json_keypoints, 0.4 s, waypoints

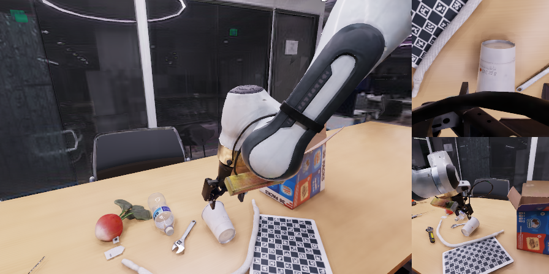R 512 186 136, 23 -1 -97, 5 100 0, 88. Camera 69 437 500, 88 -38 -30, -40 -92 -2
{"arm": {"points": [484.2, 187.3, 252.9, 509.8, 132.0, 136.2, 514.8, 240.2, 136.3]}}

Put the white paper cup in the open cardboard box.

{"arm": {"points": [511.3, 190.3, 144.8, 538.9, 134.2, 28.9, 544.7, 242.4, 28.6]}}
